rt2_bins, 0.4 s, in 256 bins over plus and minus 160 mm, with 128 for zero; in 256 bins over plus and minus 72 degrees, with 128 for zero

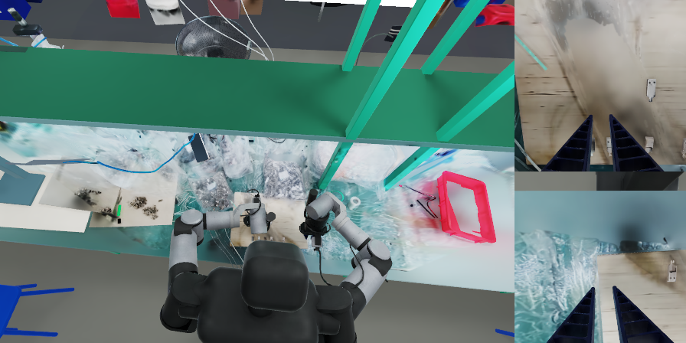R 309 -227 85, -34 -2 -94, -5 100 0, 22. L 370 33 61, 25 2 -97, 8 -100 0, 21. Camera 7 21 1367, 45 2 -89, 9 -100 2

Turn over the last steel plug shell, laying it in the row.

0 127 113 131 128 128 128 202 144 97 119 129 117 129 202
